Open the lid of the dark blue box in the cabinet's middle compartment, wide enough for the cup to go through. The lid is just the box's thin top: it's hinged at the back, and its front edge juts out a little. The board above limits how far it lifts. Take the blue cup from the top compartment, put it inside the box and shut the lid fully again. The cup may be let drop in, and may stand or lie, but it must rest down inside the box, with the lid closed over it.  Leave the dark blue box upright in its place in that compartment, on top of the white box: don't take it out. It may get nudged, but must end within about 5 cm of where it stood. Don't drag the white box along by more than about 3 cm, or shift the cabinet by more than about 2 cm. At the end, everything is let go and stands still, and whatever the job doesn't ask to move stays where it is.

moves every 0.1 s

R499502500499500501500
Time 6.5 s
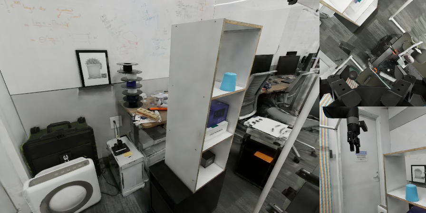C523 R589476356501600501598499481085

R496508501496500503500
R492518501492500506500
R488527501487500510500
R484535501483500513500
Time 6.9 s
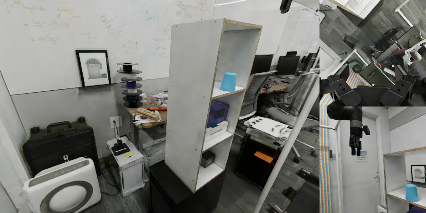C523 R586482357492599491598506480085

R480539502479502517500
R477542503477504521500
R475541504476507525500
R474539508476509528500
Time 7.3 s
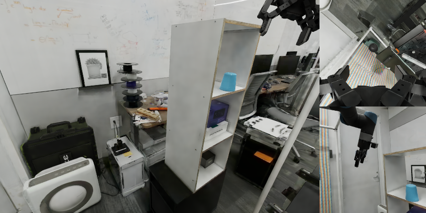C523 R577497359464587465592526470085

R474535513476513531500
R476531520476517533500
R480528528477522534500
R486527538479527533500
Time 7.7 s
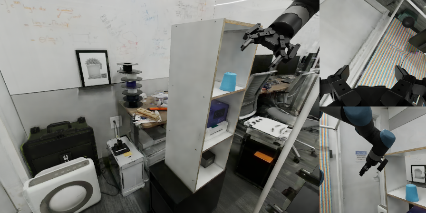C523 R569506366430557457571545446085

R494527548481532532500
R504529555482535529500
R516534560483538527500
R527541561483540523500
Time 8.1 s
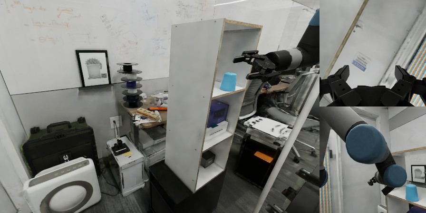C523 R571519389401513492513546412085

R536549560483541519500
R543556554483541514500
R549562546483539510500
R552566535483537507500
